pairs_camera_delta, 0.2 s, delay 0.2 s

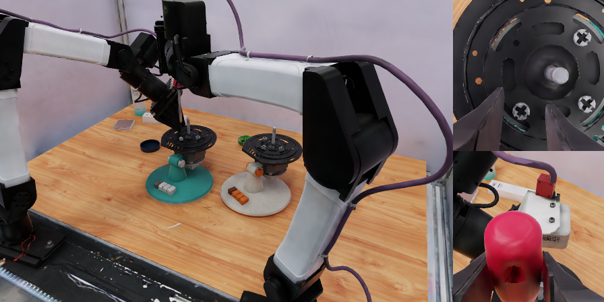R -108 -205 744, -21 -49 84, 98 -10 18, 28. L -128 -76 933, 73 54 41, 10 51 -85, 26. Camera 585, 1 -85 -52

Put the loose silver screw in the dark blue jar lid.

R: rotation rx=+0.1 ry=+0.0 rz=+0.1 grip=-28 | L: position x=+2 y=+6 z=+6 rotation rx=+0.3 ry=+0.1 rz=-0.1 grip=+1
